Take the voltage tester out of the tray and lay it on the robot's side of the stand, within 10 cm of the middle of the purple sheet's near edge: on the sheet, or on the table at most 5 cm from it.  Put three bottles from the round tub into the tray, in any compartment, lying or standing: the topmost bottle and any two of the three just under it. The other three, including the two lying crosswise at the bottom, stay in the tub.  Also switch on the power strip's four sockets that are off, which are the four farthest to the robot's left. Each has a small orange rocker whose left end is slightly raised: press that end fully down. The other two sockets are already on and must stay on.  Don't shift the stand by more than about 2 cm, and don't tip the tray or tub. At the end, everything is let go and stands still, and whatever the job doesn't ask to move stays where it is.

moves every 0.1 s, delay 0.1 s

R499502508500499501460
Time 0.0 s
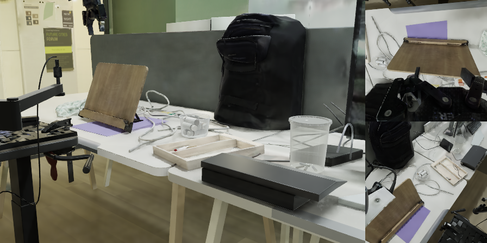C512 R414495644514599492435515574088e314400575

R498504517501499501460
R496507531502498503460
R495509544503498503460
R498508544503498503460
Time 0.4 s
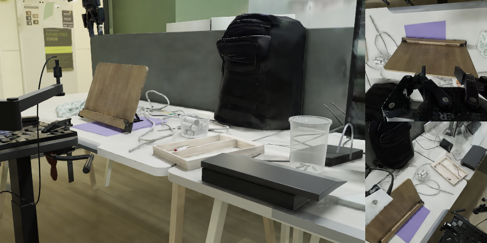C512 R412496648512599493433514573057e316400577

R499508548503499503460
R500509551503499504460
R500509555503499504462
R501507544503500503472
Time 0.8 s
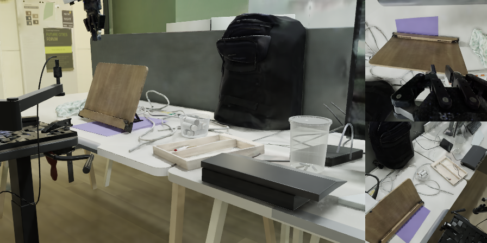C512 R410499660509599495430510571019e321400582

R501508545503500504481
R501510547503500504490
R500511553504499504500
R501509544503500503500
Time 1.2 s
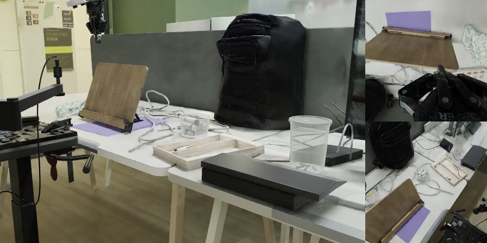C512 R409502671506600497428506569000e327400589

R500511545503500504500
R500513547503500504500
R499516552504499504500
R500513543503500503500
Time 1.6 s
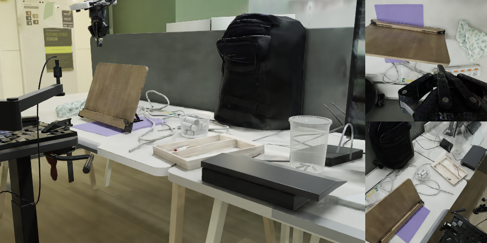C512 R408506681503600499426503568000e332402595

R500516544503499504500
R500518545504499504500
R500521550504499504500
R501516541503499503500
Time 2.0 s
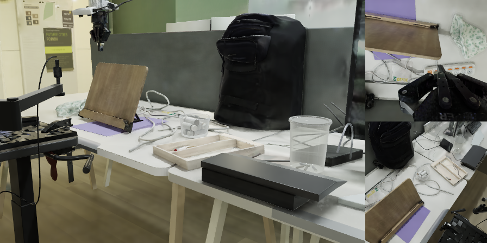C512 R407511690500600501425499566000e337404601

R500520541503499504500
R500522543504499504500
R499526547505498505500
R500520539504498504500
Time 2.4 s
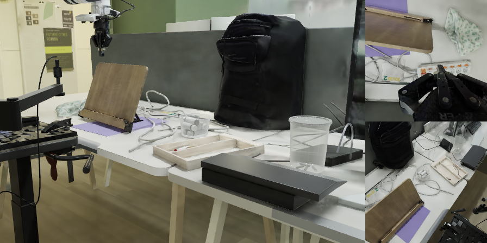C512 R406518700497600503424496565000e342407608

R501523539504497504500
R501526539504497504500
R501530543504496504500
R501524536504497504500
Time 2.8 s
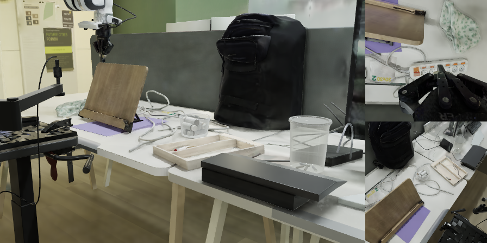C512 R405526709493600505423491563000e347412615

R501527536504497504500
R501529537505497504500
R501533539505496504500
R501526533504497503500
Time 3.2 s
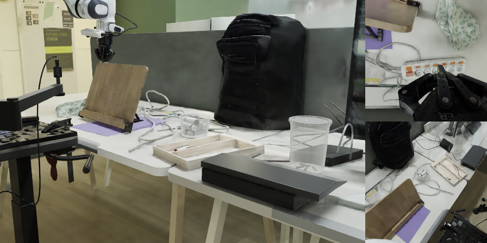C512 R404535717489599507422487561000e352418621

R501529534504497504500
R501531535504497504500
R501535538505496504500
R502528532505497503500
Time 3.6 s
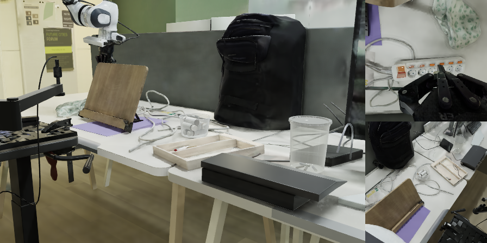C512 R403544723486599508421484559000e357424627

R502531530505497503500
R502530527504498503500
R502528526504498503500
R502526525504498503500
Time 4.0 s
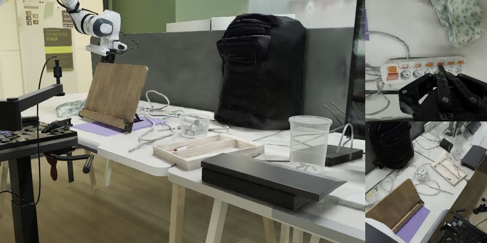C512 R403554728483598510420481557000e360431631

R503519522504498502500
R503516519504498501500
R503513516503499501500
R503511514503499500500
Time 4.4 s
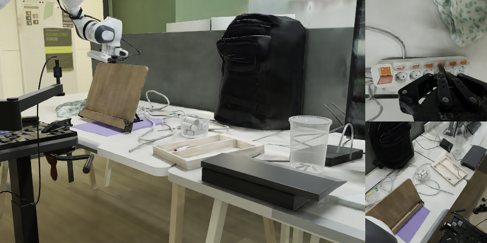C512 R403560730482598510420479556000e363436634

R503510513
R503509512
R503509512
R503509512
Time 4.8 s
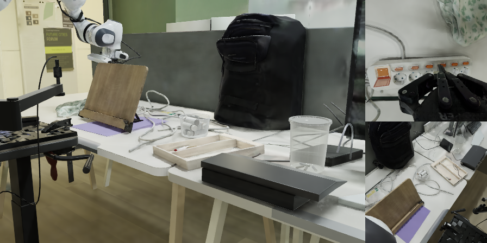C512 R403563731482598511420479556000e363438635

R503507511
R503505511
R503502511
R503500510
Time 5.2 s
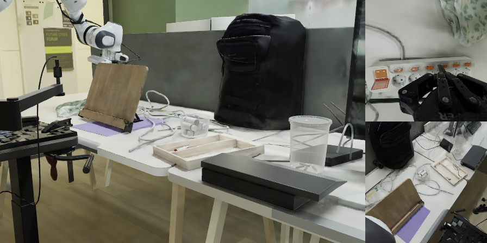C512 R403565731482598511420479556000e364439636

R503499510
R503499510
R503500508
R502501506
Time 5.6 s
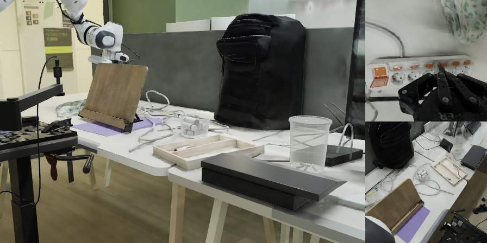C512 R403565733482598512420478555000e364440636

R501501503
hold
hold
hold
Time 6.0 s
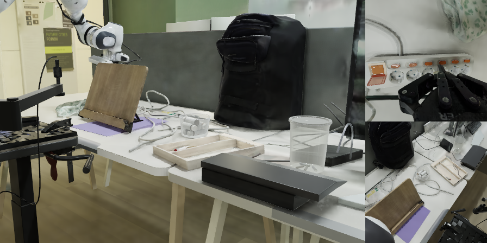C512 R404565734482597513420478555000e364441637

hold
R501506500
R502512501500501500500
R503517501
R503520502
R503520502
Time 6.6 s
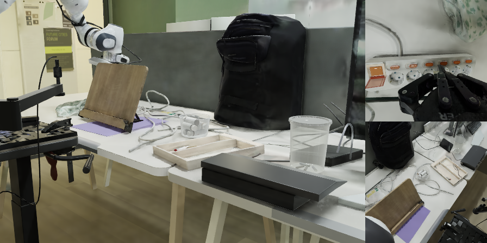C512 R404568734482597513420477556000e365443637

R503518502
R502515502
R502512501
R502510501
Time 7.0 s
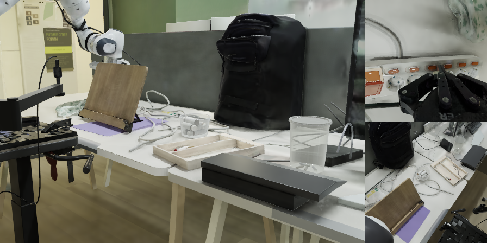C512 R404574734481597513420477556000e366446639

R502508501
R502508501
R502509500
R502512500
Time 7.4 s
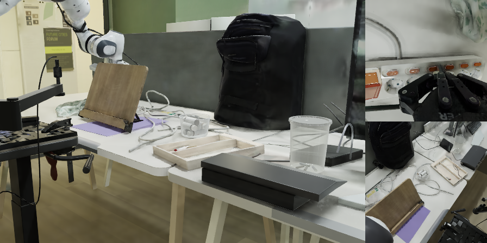C512 R404575735481597513420477556000e366447639

R502515499
R502508499
R502500498
R501495499
R500490499
R494489503
R487488506
R479490510
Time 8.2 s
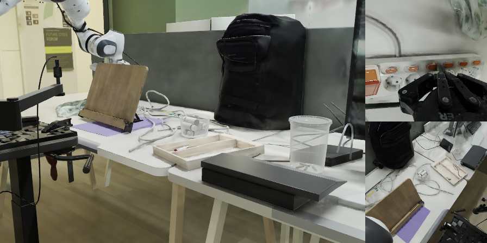C512 R404574737482597514420477555000e365447640

R474492512
R477496509498503500500
R483500506498504500500
R491503501498504500500
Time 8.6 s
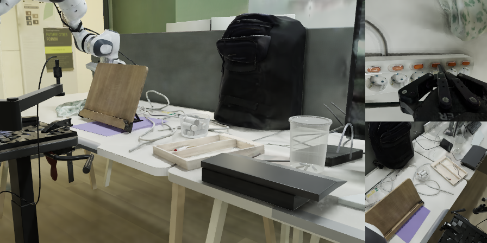C512 R396573741481597514419477554000e363447642

R498506498498504500500
R502508497498503500500
R502508497499503500500
R502509499499503500500
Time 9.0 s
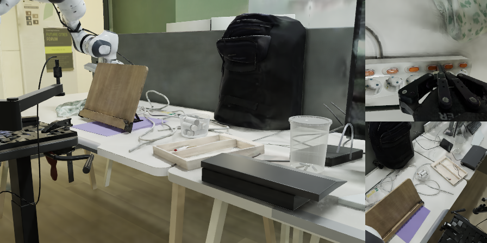C512 R396575741481597513419477554000e363448642

R502509500499503500500
R501511499499503500500
R501514499499503500500
R501507499
R501500499
R500495499
R499489500
R493488504
R487488507499503500500
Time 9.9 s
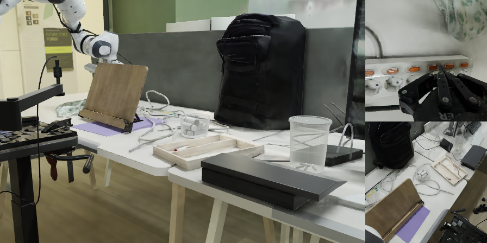C512 R396575742481597514419477554000e362448643

R479490509498503500500
R474492511498503500500
R477496509498503500500
R483500506498503500500
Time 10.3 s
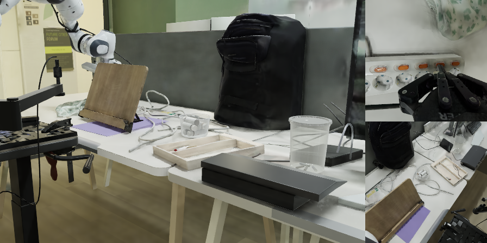C512 R390573746481597514419477554000e360448644

R492503501498503500500
R499506499498503500500
R502508498498503500500
R503509498499503500500
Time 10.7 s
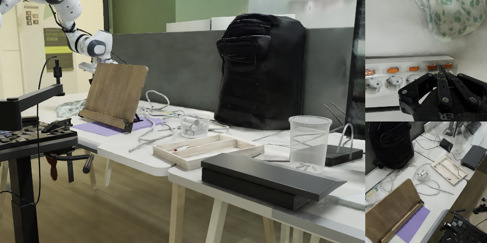C512 R387574747481597513419477554000e359449645

R503509499499503499500
R503510499499503499500
R503511499499503499500
R503513499499503499500
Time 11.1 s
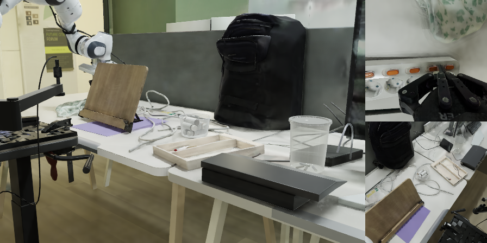C512 R387575747481597514419477554000e359450645

R503506499499503499500
R503499499499503499500
R502494499499503499500
R501489500499503499500
R495488503499503499500
R488488506498503500500
R480490509498502500500
R474493511498502500500
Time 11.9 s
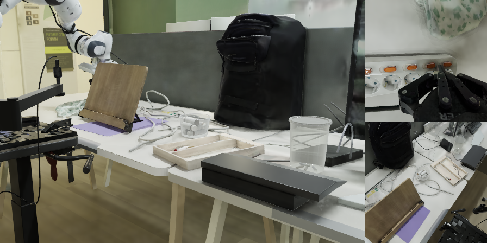C512 R386574750481597515419476554000e358450646

R477497508497502500500
R483501505497503500500
R492505501497503500500
R499508499497503500500
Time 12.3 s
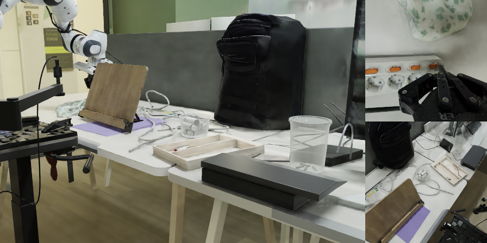C512 R379573753481597515419476554000e356450647

R503509498498503499500
R504509498498503499500
R504509498498503499500
R504510499498503499500
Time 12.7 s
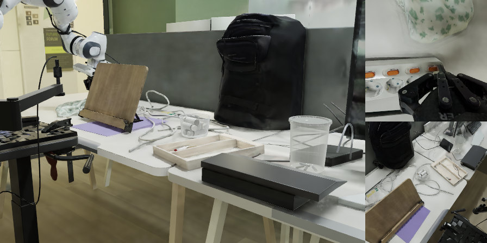C512 R378576753481597514420476554000e356451648

R504511499498502499500
R503513499498502499500
R503506498498502499500
R503499497498502499500
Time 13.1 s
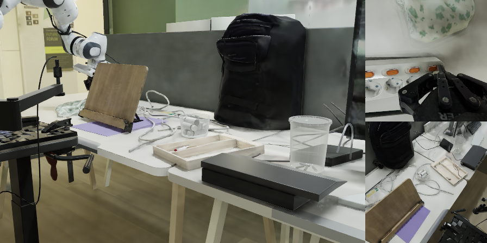C512 R379576753481597514420476554000e356452648

R503493496498502499500
R503487496498502499500
R504481496498502499500
R504475494498502499500
R510471488497503495500
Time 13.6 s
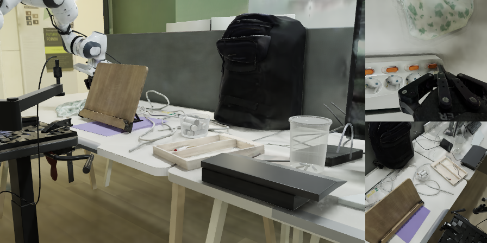C512 R379574755481597516419476554000e355451648

R515468481497503492500
R523468472497503487500
R527468466497503484500
R526472465498504483500
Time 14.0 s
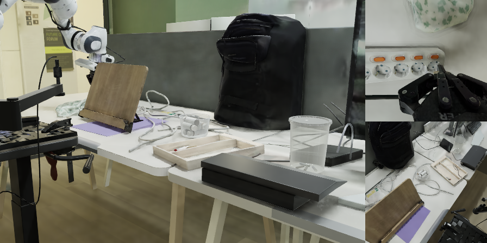C512 R386566754490598516418483554000e354446646

R522475465498504485500
R512482470498503489500
R505488475498503493500
R500492479498503496500
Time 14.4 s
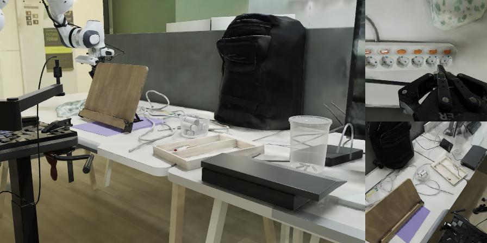C512 R392561749501599516417492555000e351439644

R499494482498503498500
R499495484498502498500
R499495485498502498500
R499496487498502498500
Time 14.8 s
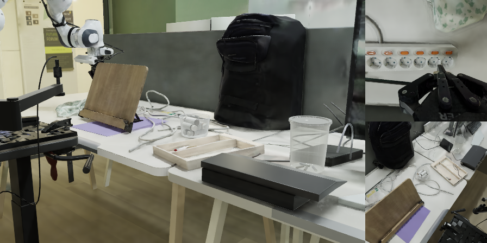C512 R392561747503599516417494556000e350437643

R498498489
R498500493
R499501497
hold
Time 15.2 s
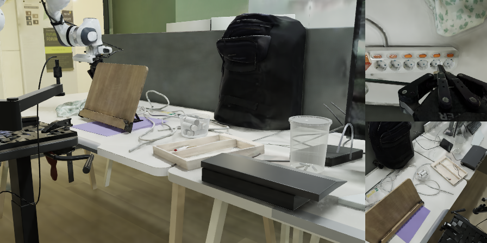C512 R391559744504599514418495557000e349435641

R500502502
R500501502
R500501503
R501501502
R501501502
R501501502
R501501502
R501501502
R501501502
R507498496500502501538
R513494490500505501538
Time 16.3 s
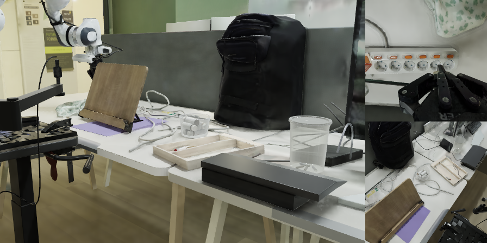C512 R391560744504599514418495557002e349435641

R523489481500509501535
R528484473500511502526
R526482470500511503517
R525481465500512504508
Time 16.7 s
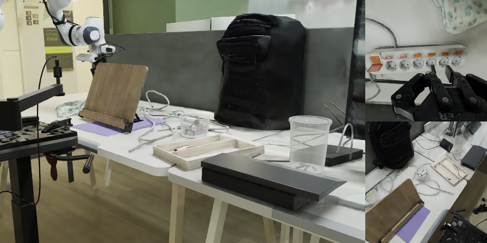C512 R400558740507599514423496564038e351433639

R523481462500513504500
R523481459499514504500
R516485466499511504500
R516486465499511504500
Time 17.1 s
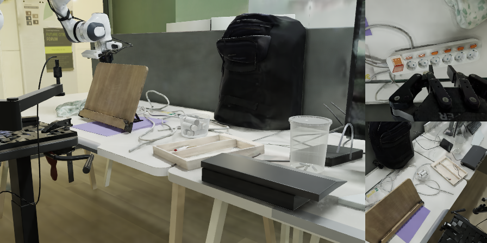C512 R410553731508599513432496573038e352429635

R516487464499512505500
R520486460499514505500
R515488465499511505500
R516488464499511505500
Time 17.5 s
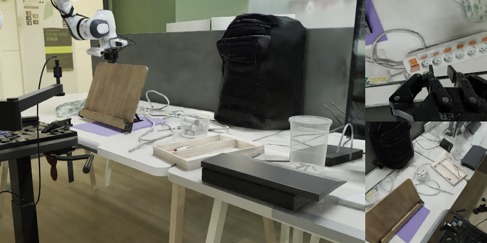C512 R418550722509599512441496580038e353426631

R516489463499512505500
R519489459499513506500
R513491465499511506500
R514491464499511506500
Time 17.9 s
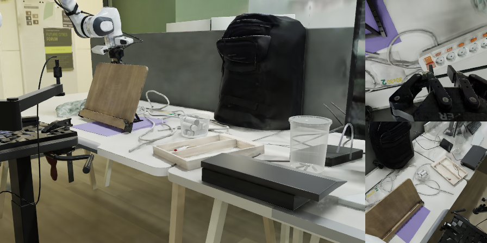C512 R427548713510599511450495587038e355424628

R515492464499512506500
R518492461499513506500
R513493467499511505500
R514494466499511505500
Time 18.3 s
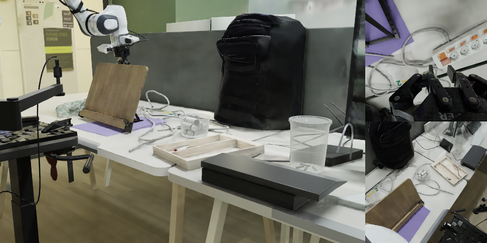C512 R435547704510599510460495592038e357423625

R514495465500512506500
R517496462500513506500
R513496467500511506500
R514497467500511506500
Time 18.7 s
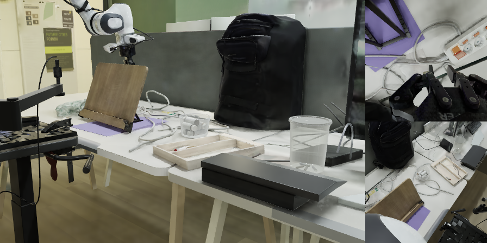C512 R443547694510599509471495596038e359422623

R514497467500512506500
R517497464500513506500
R513497470500510506500
R515498470500511506500
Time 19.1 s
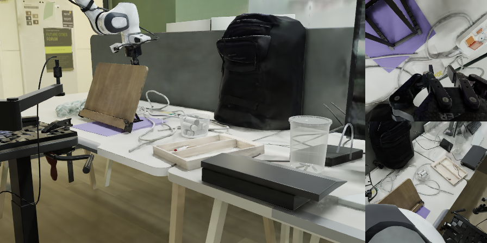C512 R450547686510599507481495598038e361422621

R516498470500512506500
R521498468500513506500
R517498475501510505500
R520499475501511505500
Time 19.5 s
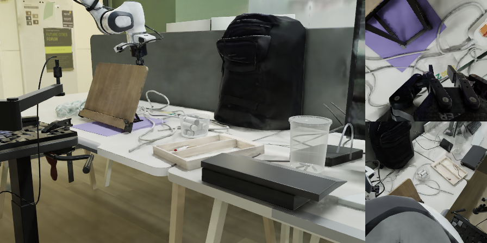C512 R458546674510599506493495600038e363422618

R521500475501512505500
R525502472501513506500
R521503478501510506500
R523505477501511506500
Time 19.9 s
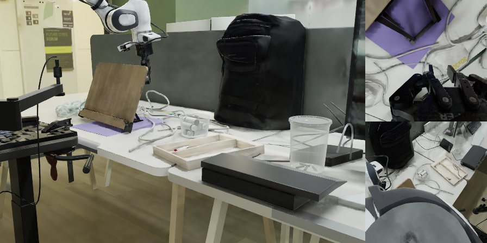C512 R465545665509599505505495600038e365423616

R524506476501512505500
R527506472500513505500
R522506478501510505500
R523506477501511506500
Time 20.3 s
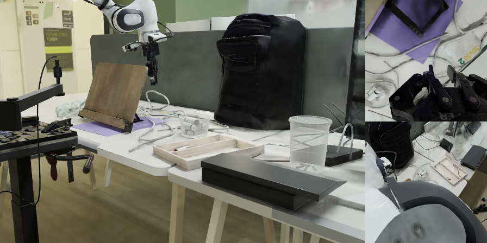C512 R472546656509600503516495599038e369425615

R524507475501512506500
R527507471501513506500
R522507477501511505500
R522508476502511505500
